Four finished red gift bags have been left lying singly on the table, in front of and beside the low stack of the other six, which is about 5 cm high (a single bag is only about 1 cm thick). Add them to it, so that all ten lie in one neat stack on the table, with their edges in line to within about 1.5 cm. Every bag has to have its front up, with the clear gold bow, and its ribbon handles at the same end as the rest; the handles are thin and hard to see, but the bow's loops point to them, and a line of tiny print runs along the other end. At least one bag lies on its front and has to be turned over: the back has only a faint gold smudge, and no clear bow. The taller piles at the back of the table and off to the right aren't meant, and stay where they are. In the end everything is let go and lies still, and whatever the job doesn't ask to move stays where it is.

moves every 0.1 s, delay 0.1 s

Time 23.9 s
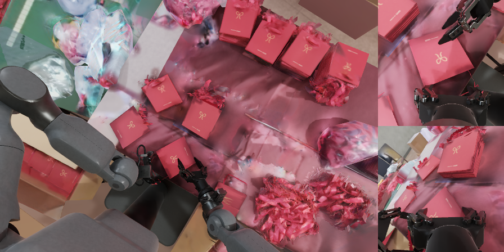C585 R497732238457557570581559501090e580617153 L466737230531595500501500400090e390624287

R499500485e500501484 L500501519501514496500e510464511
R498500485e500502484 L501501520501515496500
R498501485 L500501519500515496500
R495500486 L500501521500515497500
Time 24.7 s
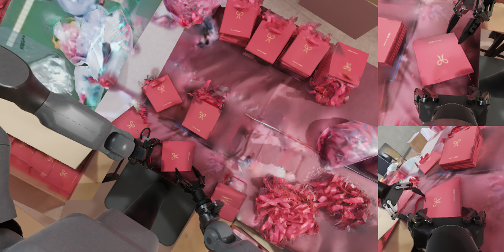C585 R493732229458558570581559500090e579618147 L467737242534592483456500410090e395603291

R489500493e498507490 L502501514502509500500
R492500494 L501501510500511501500
R491500494 L503501513501510501500
R493499496 L501501510501507500500
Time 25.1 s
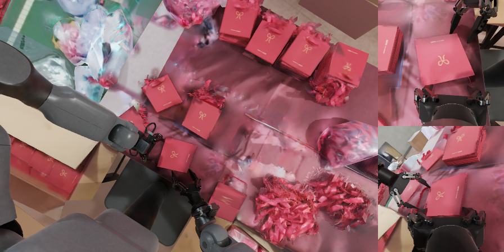C585 R490732226458558570581559500090e579620145 L467737247531593479445500417090e399599292

R493499497 L501501507501506500500
R493500497e498506494 L501501507501506501500
R492500496e498507493 L502500507501507501500
R494500497 L502500508501507500500
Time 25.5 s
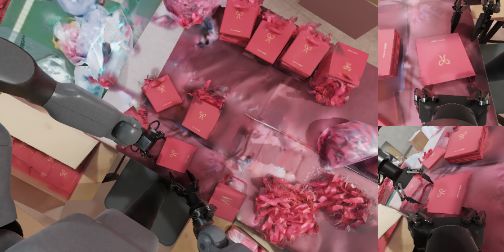C585 R487732225457558570581559501090e578622145 L468737249528593477437500422090e403596292

R494500497 L502500508501507500500
R495499498 L501501506501505501500
R496498499 L501501504
R498499500
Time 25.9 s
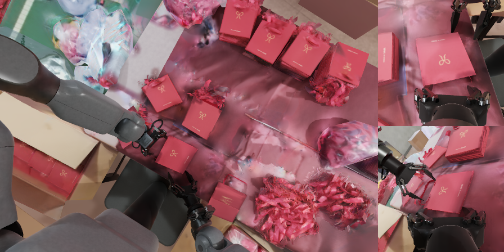C585 R486732225458558570581559500090e578623144 L468737250526594476432500426090e405595292

hold
Re499502496
Re499502496
hold
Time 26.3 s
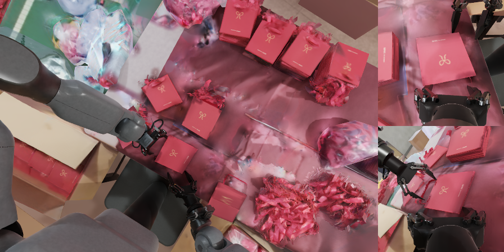C585 R486732225457558570581559501090e578623144 L468737251526594477432500427090e406595292

hold
hold
R498499499 L502499502501503500500
R495499499 L503499504501506500500
R492499499 L505499507501509501500
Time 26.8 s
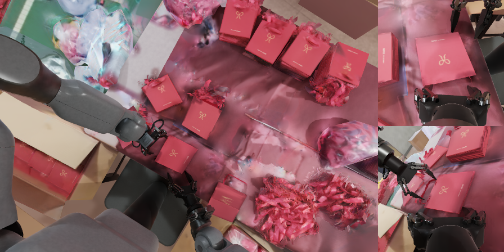C585 R485732224458558570581559500090e578623143 L469737251525594476429501430090e408594292

R489499500 L505500509502511502500
R487499500 L508500510503512501500
R486499500e496511498 L508500510503512501500
R486499499e496511496 L509500509503512502500
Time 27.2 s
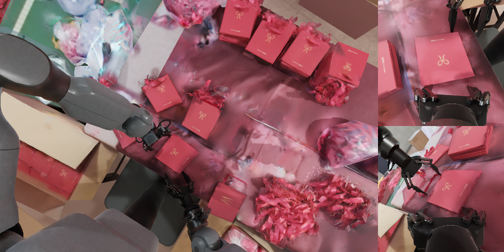C585 R482732224458558570581559501090e577625144 L471737255519595475418501443090e415592291

R488499499 L511500508503513502500
R489500497 L513500506503514501500e518501497
R487499497 L513500505503514501500e515502497
R486499495 L515500501502515500500
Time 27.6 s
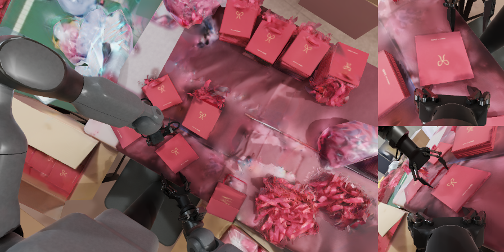C585 R478732223458558570581559500090e576629144 L475737258511597476408501460090e424590289

R486499494e496510494 L515500499502517500500
R487499492e496510491 L515500496502517501500
R490499491 L516500495502517501500e514508496
R495499480 L517500487502515500500e509513498
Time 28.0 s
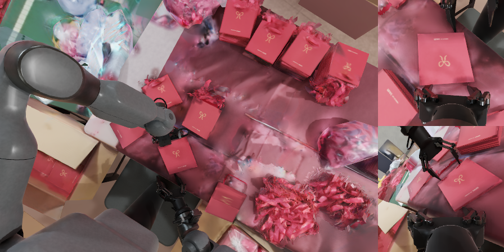C585 R473732220457558570581559501090e575630141 L480737257504597478401500484090e432591287

R499497470 L520501478501513499500
R508498462 L519500470501513500500
R513496462e501481461 L517500468502512500500e513517495
R512499475e499486469 L510500478501508500500e498520501
